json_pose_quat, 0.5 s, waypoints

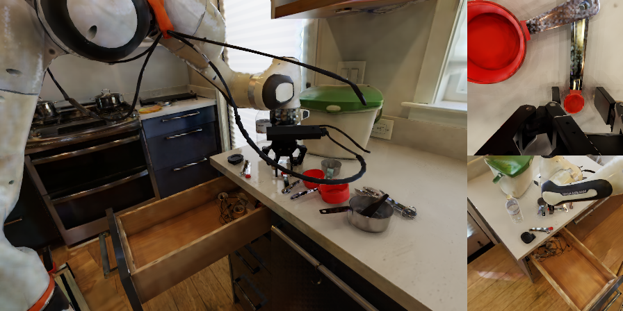R 656 -115 16, -4 -3 -100, -62 78 1, 42. Camera 85 -458 386, 65 64 -41, 67 -73 -8
{"arm": {"position": [0.656, -0.115, 0.016], "rotation": [0.026, 0.328, -0.944, 0.006], "gripper": 0.042}}

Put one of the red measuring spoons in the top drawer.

{"arm": {"position": [0.656, -0.115, 0.015], "gripper": 0.000}}
